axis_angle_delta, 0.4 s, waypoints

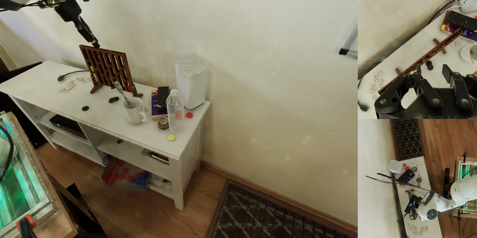R 478 206 284, 34 -7 -94, -34 -94 -5, 49. Camera 182 -577 570, 50 52 -70, 69 -72 -4

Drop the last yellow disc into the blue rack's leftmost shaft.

position: -1.8 -13.6 -2.2; rotation: 0.24 0.33 -0.91 29.1; gripper: 4.9
